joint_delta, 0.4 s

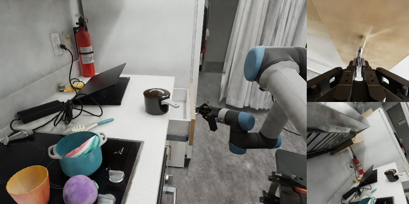R joints -244 -16 95 -242 -57 -113, 554 -522 84, 84 -49 -24, 33 9 94, 8. Camera 375 444 614, 39 -81 -45, -90 -43 0

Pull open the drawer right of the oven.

R459494526485540484492
